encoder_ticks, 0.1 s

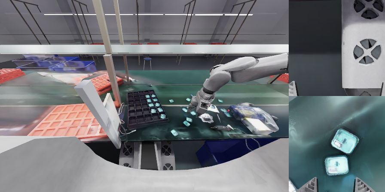R joints 56 -70 -164 -122 -18 12 57, 160 -336 76, 13 -7 -99, 48 88 0, 51. L joints 151 1 -9 -121 -1 33 -8, -176 288 -242, 37 0 -93, 0 -100 0, 118. Base. Camera -229 24 564, 78 0 -63, 0 -100 0
2682,1247,180,655,1843,2185,2697,51,3765,2058,1950,671,2040,2422,1954,118,0,0,2048

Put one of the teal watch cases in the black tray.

2655,1231,204,663,1818,2218,2698,51,3765,2058,1950,671,2040,2422,1954,118,0,0,2048
